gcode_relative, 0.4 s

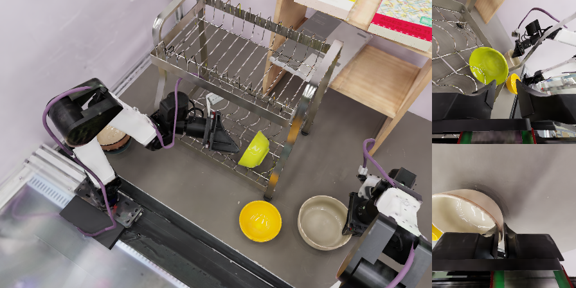R 269 -303 34, 11 22 -97, 33 -93 -18, 10. L 284 57 133, 42 -90 -13, -54 -37 76, 46. Camera -165 -161 984, 43 27 -86, 53 -85 0

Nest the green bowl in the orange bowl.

T1 G91 G1 X-4.1 Y0.1 Z0.3 A0.0 B0.8 C-0.1 S36.1
T2 G91 G1 X12.9 Y-20.4 Z0.4 A0.2 B0.0 C0.7 S45.4
